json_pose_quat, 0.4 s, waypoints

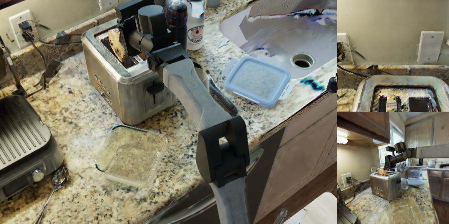R 602 -88 242, 96 -1 -26, -1 -100 0, 12. Camera -186 355 1025, 51 -38 -77, -60 -80 0
{"arm": {"position": [0.602, -0.088, 0.242], "rotation": [0.005, 0.795, -0.005, 0.607], "gripper": 0.012}}

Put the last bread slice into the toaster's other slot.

{"arm": {"position": [0.603, -0.086, 0.208], "rotation": [0.008, 0.815, -0.015, 0.579], "gripper": 0.010}}
